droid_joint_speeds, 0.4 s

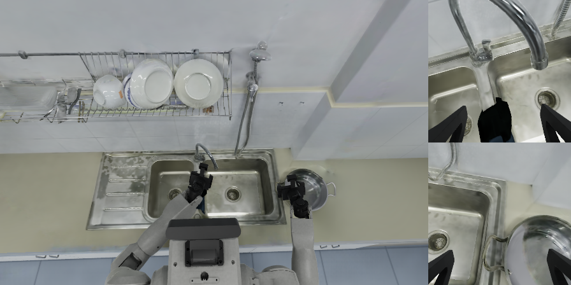R joints 25 -24 -20 121 -12 -48 15, 466 -433 283, 78 -2 -62, 9 -98 15, 89. L joints 8 22 -41 -113 50 49 -46, 533 12 261, 73 -17 -66, -27 -96 -4, 70. Camera 44 -11 1518, 48 -3 -88, -2 -100 2

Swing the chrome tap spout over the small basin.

[-0.01, -0.14, -0.09, -0.16, -0.15, -0.07, 0.04, 0.01, 0.14, -0.33, -0.19, 0.40, -0.23, -0.14, -0.24, 0.34]
